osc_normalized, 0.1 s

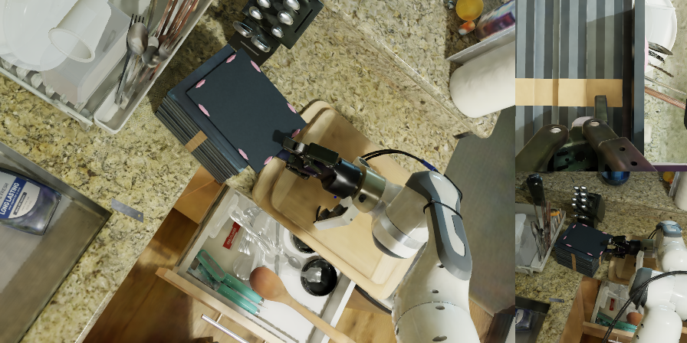R 657 -130 159, 37 93 -7, 4 6 100, 56. Camera 425 240 1000, 19 -35 -92, 3 -93 36

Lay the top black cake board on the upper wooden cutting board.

[-0.002, -0.002, -0.003, 0.000, 0.000, 0.000, -0.26]
